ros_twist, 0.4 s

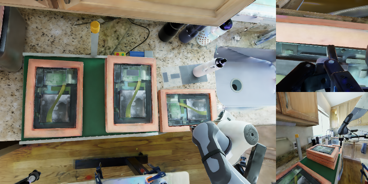R 379 -312 76, 1 1 -100, -9 100 1, 36. Camera 452 199 934, 13 -25 -96, -4 -97 24

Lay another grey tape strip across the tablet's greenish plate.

twist: {linear: {x: 0.040, y: 0.017, z: 0.000}, angular: {x: 0.01, y: -0.01, z: 0.74}}
gripper: {position: 0.036}
